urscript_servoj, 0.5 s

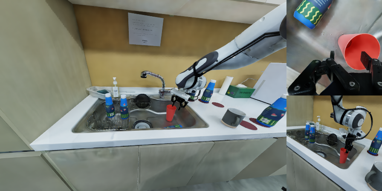R joints -7 38 6 -98 5 139 47, 690 -3 -17, 6 11 -99, 80 59 12, 58. Camera 122 382 379, 89 -13 -43, -12 -99 5
servoj([-0.1231, 0.6562, 0.1001, -1.7125, 0.0873, 2.4289, 0.8194])
rq_move(85)

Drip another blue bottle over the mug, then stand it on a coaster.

servoj([-0.1514, 0.5732, 0.1986, -1.7320, 0.3136, 2.2787, 0.9339])
rq_move(0)
